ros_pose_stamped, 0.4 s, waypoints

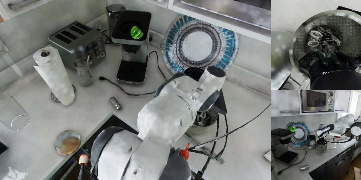R 619 -270 28, 0 0 -100, -100 -5 0, 26. Camera 119 -63 823, 62 12 -78, 18 -98 0
pose: {position: {x: 0.6186, y: -0.2703, z: 0.0282}, orientation: {x: -0.724, y: 0.690, z: 0.000, w: 0.000}}
gripper: {position: 0.0260}

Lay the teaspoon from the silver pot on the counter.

pose: {position: {x: 0.6179, y: -0.2702, z: 0.0275}, orientation: {x: -0.724, y: 0.690, z: 0.000, w: 0.000}}
gripper: {position: 0.0000}
